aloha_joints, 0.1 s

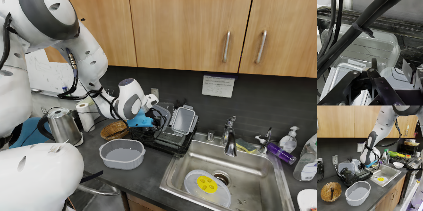R joints 35 27 -31 -136 11 179 -5, 587 -11 295, 35 -17 -92, -1 98 -19, 45. Camera -53 -329 820, 81 36 -47, 38 -92 -5
[0.613, 0.474, -0.536, -2.377, 0.199, 3.125, -0.086, 0.51]

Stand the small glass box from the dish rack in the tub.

[0.594, 0.544, -0.510, -2.270, 0.230, 3.106, -0.038, 0.52]
